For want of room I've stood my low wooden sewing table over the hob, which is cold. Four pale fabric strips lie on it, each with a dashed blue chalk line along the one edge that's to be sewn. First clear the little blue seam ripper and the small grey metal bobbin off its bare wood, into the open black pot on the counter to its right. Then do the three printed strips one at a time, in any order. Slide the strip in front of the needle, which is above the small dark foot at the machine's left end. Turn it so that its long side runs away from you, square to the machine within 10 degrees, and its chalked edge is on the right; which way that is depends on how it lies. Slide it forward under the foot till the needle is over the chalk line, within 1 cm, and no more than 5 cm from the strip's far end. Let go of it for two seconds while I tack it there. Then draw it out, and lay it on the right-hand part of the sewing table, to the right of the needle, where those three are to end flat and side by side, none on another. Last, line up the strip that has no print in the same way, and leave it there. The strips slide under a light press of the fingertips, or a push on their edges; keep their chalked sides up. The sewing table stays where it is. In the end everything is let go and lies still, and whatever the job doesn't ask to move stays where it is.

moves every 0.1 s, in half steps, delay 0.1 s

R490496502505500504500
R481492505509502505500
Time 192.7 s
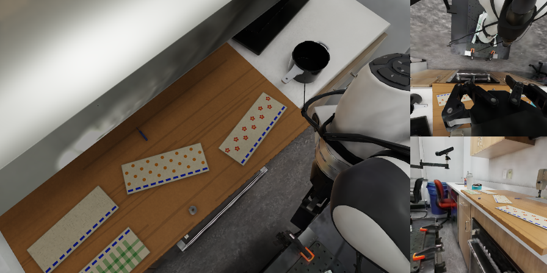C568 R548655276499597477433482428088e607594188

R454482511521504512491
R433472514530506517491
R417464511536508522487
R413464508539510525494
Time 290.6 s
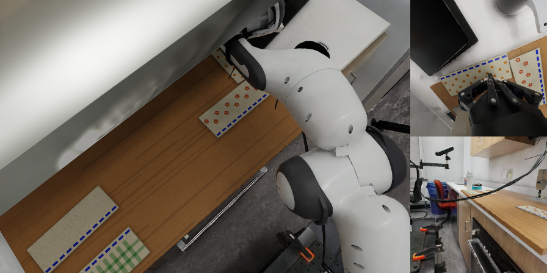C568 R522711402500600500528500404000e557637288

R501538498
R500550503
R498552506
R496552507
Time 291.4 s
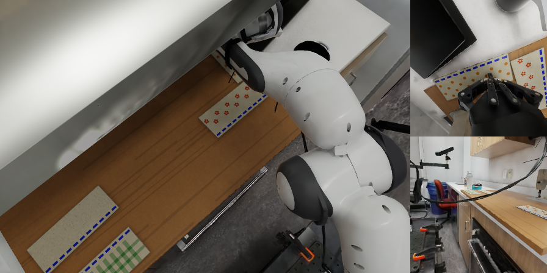C568 R522715401501600499528498404000e557637287

R493542505
R491540505
R479540503
R469538500
R453538494500504500500
R439540488500506500500
R433542483500516500500
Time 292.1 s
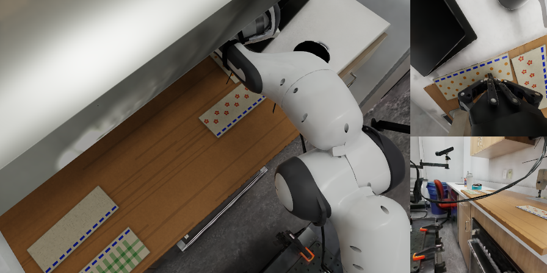C568 R521715401501600499529499404000e556637287

R431540479500522500500
R434542476500532500500
R437540473500540500500
R442538470500546500500
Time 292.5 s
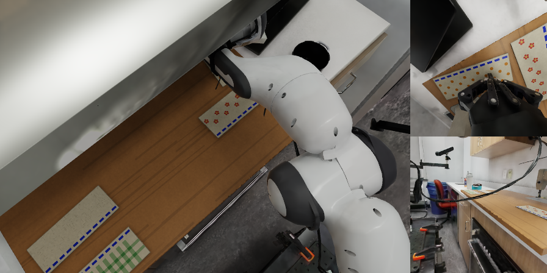C568 R512715398501600499521499402000e552637286

R445538466499550502500
R451538464499552502500
R456538463499552502500
R458540460497552500500
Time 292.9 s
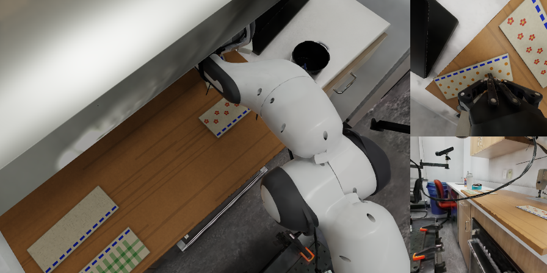C568 R505715395501600500494500400000e549636284

R459538458497552500500
R461538457497554500500
R464540456497554500500
R466536456497552500500
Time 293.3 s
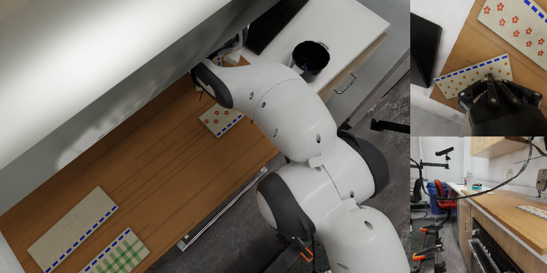C568 R500715392501600501469501405000e546633282

R469536456497552500500
R470536454497552500500
R475536453497552500500
R477536452497552500500
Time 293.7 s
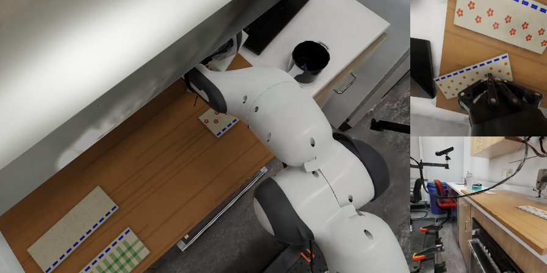C568 R497715389501600501448501415000e545631280

R482536450497552500500
R483536449496552499500
R484536447496552499500
R488536456496538499500
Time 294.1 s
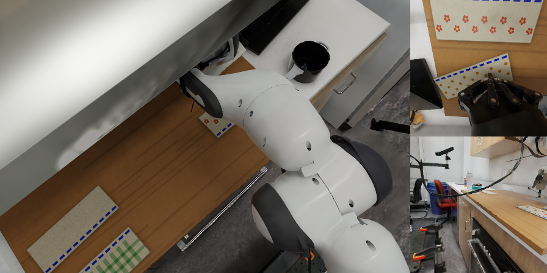C568 R495715385501600501426501433000e543627276

R489536457496534499500
R492536457496532499500
R494536458496532499500
R493534455496532499500
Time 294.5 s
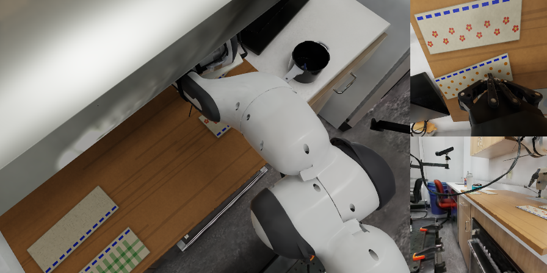C568 R494715382501600501415501448000e542624274

R493536455496534499500
R495534459496528499500
R495534462496520499500
R494534466496512499500
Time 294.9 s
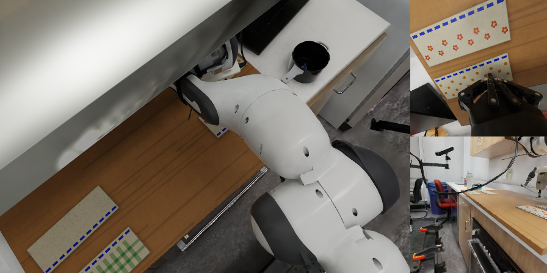C568 R494715380500600500408501461000e542622272

R495536472496508499500
R495536475
R494536476
R500500500500500500500
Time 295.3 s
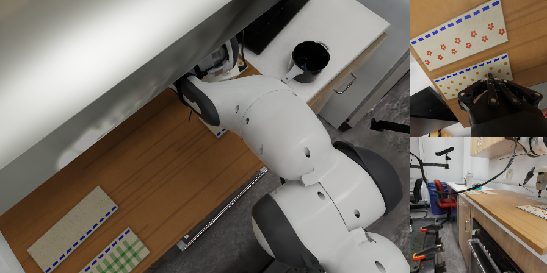C568 R494715379500600500407500464000e542621272

hold
hold
hold
R494502498
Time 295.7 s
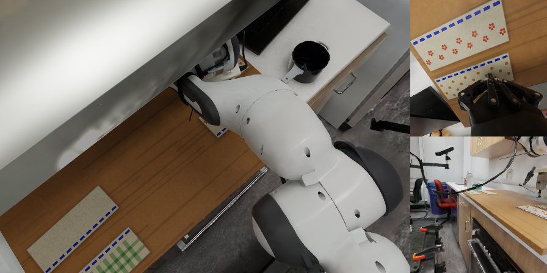C568 R495715379500600500407500465000e542621272

R494502498
R494502498
R494502498
R495502496
R498500499
hold
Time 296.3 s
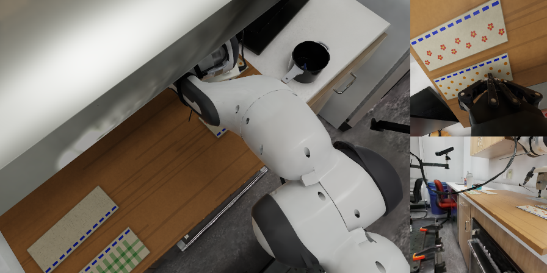C568 R494715379500600500407500464000e542621271

hold
R502490501
R502478501
R499454492501494498500
R496430483500486497500
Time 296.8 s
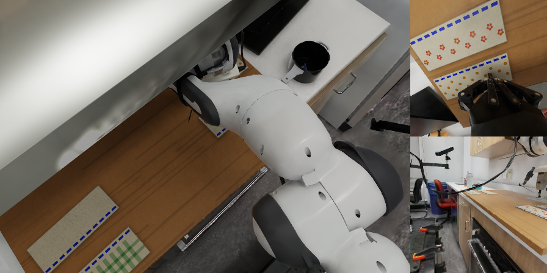C568 R493715378499600500407499464000e542620271

R488432461500472497500
R482444443500458497500
R478468429500450497500
R480486418500446497500
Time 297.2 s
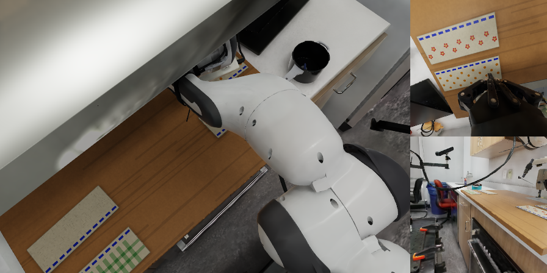C568 R490706374499600499413499452000e543616268

R481494416503444497500
R482496419504444498500
R483496421504444498500
R483494421506444500500
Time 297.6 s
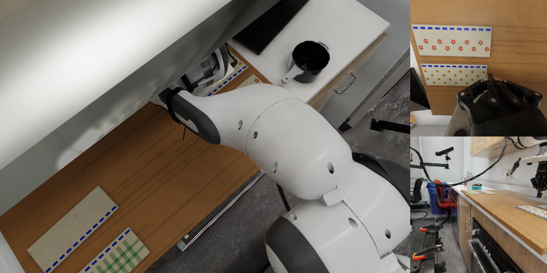C568 R485706363500600498427499432000e544610263

R483494423506444500500
R485492425504444501500
R485492427504444501500
R485492430504444501500
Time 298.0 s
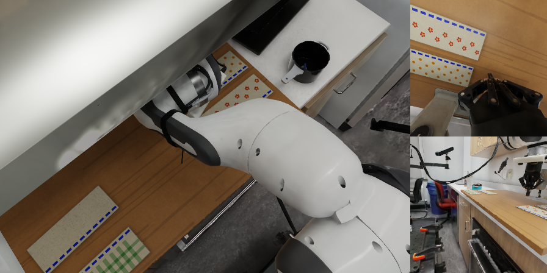C568 R480706349501600497452498412000e546604256

R484492432507446501500
R483494431507446501500
R483494431506444502500
R481492432504444501500
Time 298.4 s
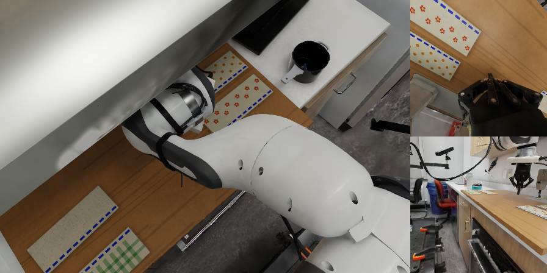C568 R475706337501600498479498402000e547600251

R482492435506444502500
R482492438506446502500
R480492436506446502500
R480492436506446502500
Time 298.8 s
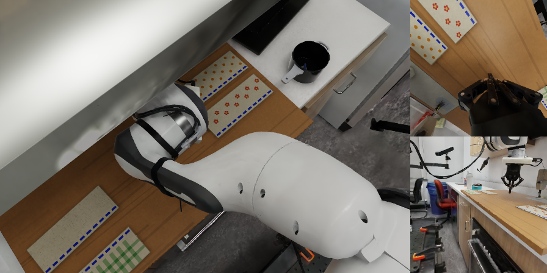C568 R471706325501600497508497400000e549597247

R479492438506446502500
R479492438506446502500
R478492439506446502500
R476492441506446502500
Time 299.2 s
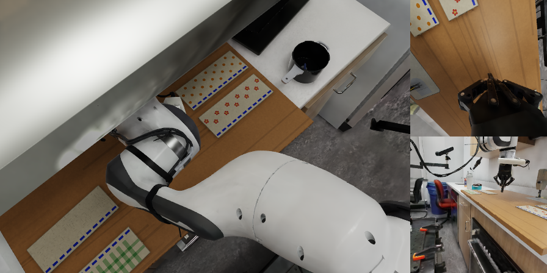C568 R466706313502600498535497406000e550595242

R476492441505446504500
R475492443505446504500
R475492443505446504500
R474490444506446505500
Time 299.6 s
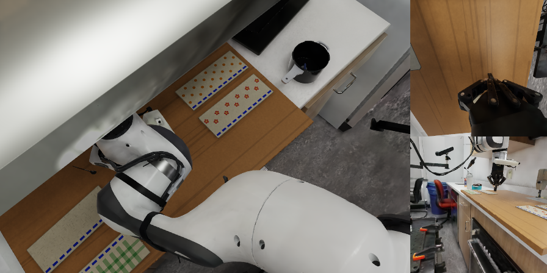C568 R462706303502600498557497418000e550593239

R474490444506446505500
R472490443505446504500
R472490443505446504500
R471492444505446504500
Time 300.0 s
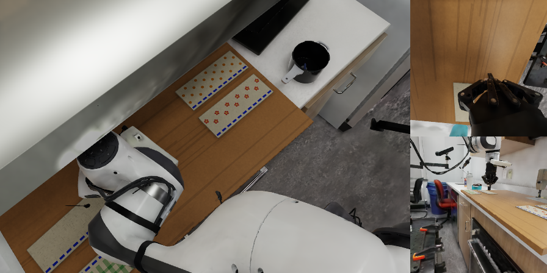C568 R457706290502600498580497440000e551592235

R471492444503446505500
R470492446503446505500
R468490445503446505500
R468490445503446505500
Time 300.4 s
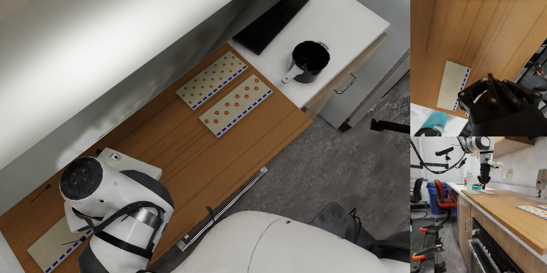C568 R453706278502600498594497465000e550591233

R467492443505446507500
R465496445505446507500
R465502445503446505500
R469506450503450505500
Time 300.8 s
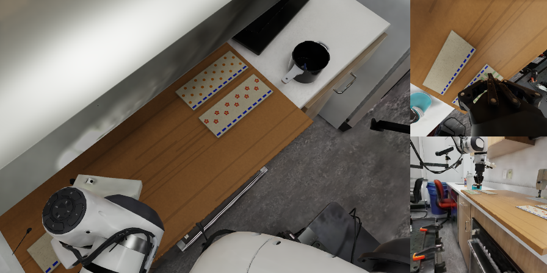C568 R448706267502600498600498493000e550591230

R472504468503462505500
R474508478503468505500
R476510485502472504500
R473512488502476504500
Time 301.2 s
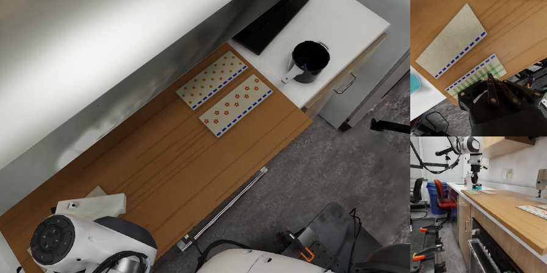C568 R446707258502600499599498514000e549591229

R474512491500480506500
R474512494500484506500
R476510501500488506500
R477508502502488504500
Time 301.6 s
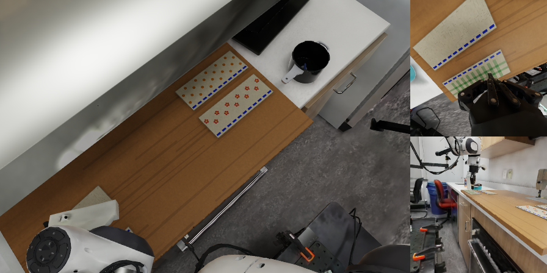C568 R445709255502600499597498523000e548591229

R476508501502488504500
R476508498500488506500
R474506499500490506500
R478504505500494506500
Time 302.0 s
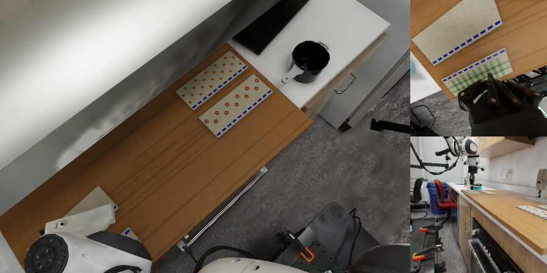C568 R444710253502600500596498529000e547592229

R481504510500496506500
R481502513
R483502514
R483502514
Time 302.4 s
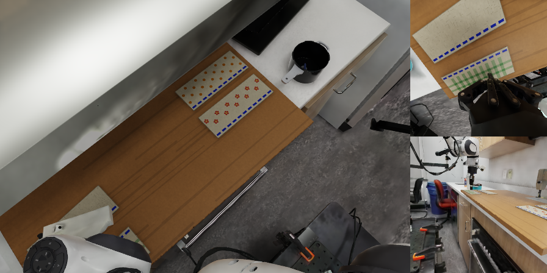C568 R443711252502600499595498532000e547592229

R483500514
R486500514
R490500512
R492500509
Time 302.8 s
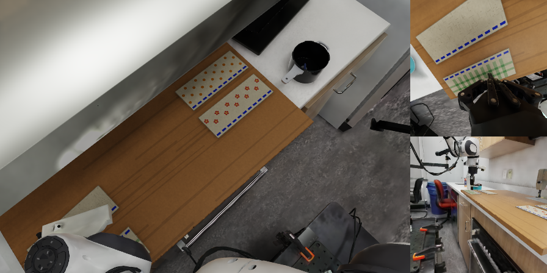C568 R442711252500600500595500532000e547592229

R493498505
R494498500
R497498497
hold
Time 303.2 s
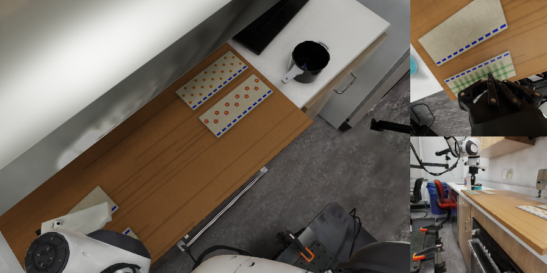C568 R441711254499600500595501532000e546592230

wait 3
R503510500
R503522500
R501540498
R500552500501502498500
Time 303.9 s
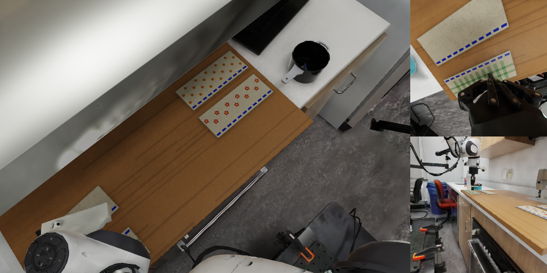C568 R441712253500600499595500532000e545593230

R500556500
R500554500
R501548498
R504546498
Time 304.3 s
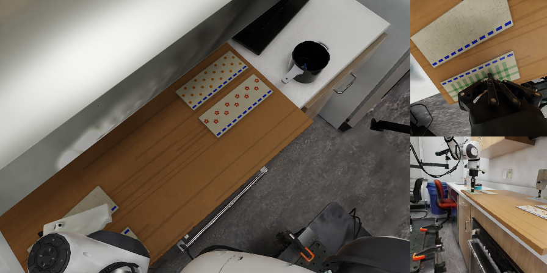C568 R441715254500600500594500533000e544594231

R505544497
R505544497
R509542502
R513540506
R527538520
R540538533
R560536553
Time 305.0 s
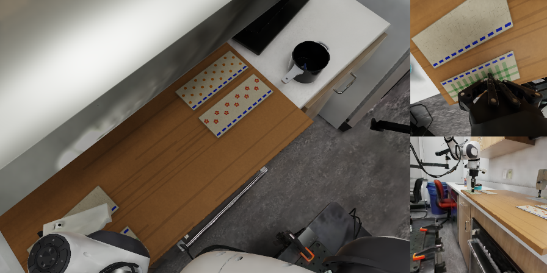C568 R441715254500600500594500533000e544594231

R581536565
R599536572
R608536570495502496500
R616536567495500496500e541482501
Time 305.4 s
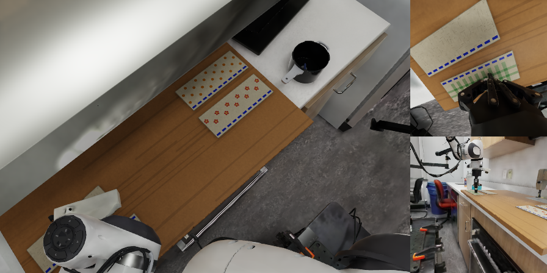C568 R445715263499600502595501532000e546593232

R631534574495500496500
R631534571497502495500
R638540566494500495500e546482495
R633540559495502496500
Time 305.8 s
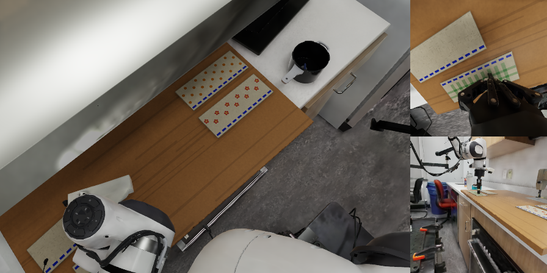C568 R452715272499600501594501533000e549592232

R624542552495502496500
R610542537495500496500
R610544537495500496500
R615542544494500495500
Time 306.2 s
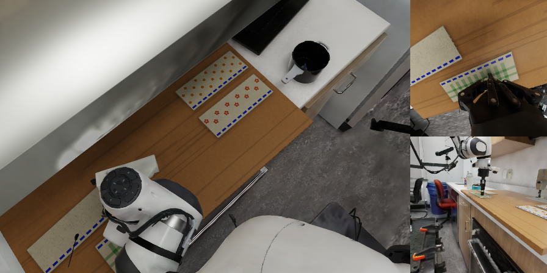C568 R465715283499600502594501533000e555590231

R615538550494502495500
R624542557494500495500e527494505
R637542573494504495500
R634542574493506496500e527496515
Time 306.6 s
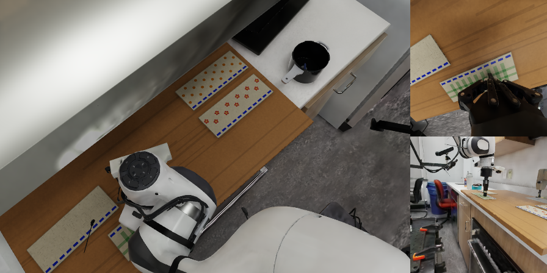C568 R471715289499600502594500533000e557589231

R622540560493506496500
R599538550493520496500e517500514
R592540549493534496500
R574542539494546498500
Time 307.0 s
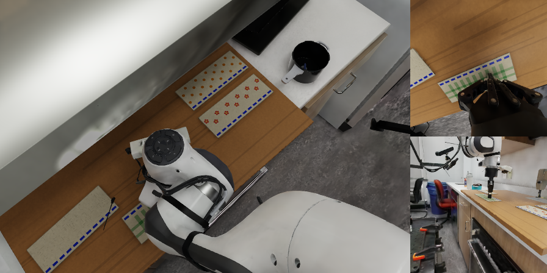C568 R480715299499600502596500530000e559589232

R555542528494554498500
R536546520494558498500
R526544519494560498500
R518544523494562498500
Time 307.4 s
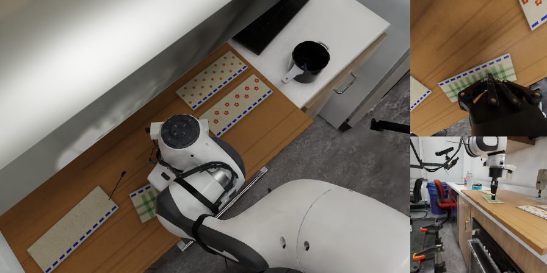C568 R487715306499600502600501505000e560589234

R514542527494562498500
R506538531494562498500
R500534531494562498500
R491534529493562496500
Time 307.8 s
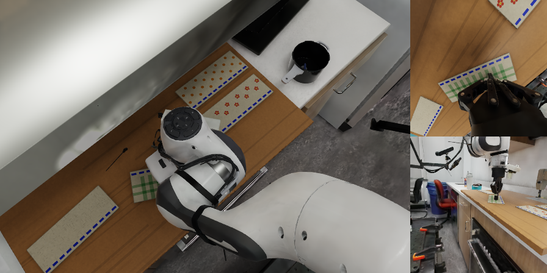C568 R487715311499600502597501476000e559589236

R486536530493562496500
R476534529494562498500
R468532528494562498500
R461532527494562498500
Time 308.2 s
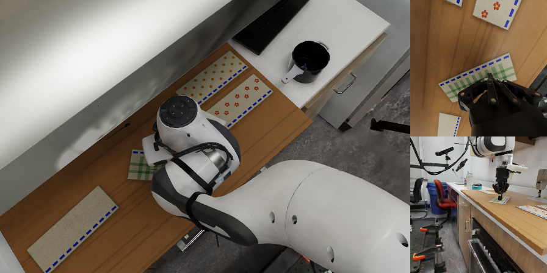C568 R485715316499600502586501449000e557591240

R454532527494562498500
R447534529494560498500
R440536528494560498500
R434536528494562498500
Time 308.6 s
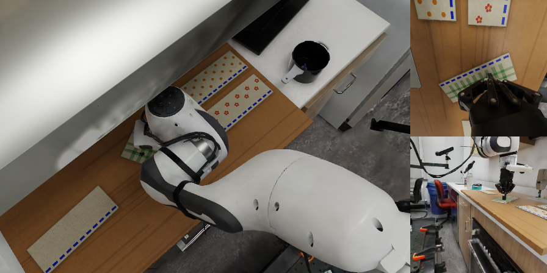C568 R479715321500600502568501427000e552594244

R427538528494562498500
R426538526494558498500
R428540523494550498500
R438542518494542498500
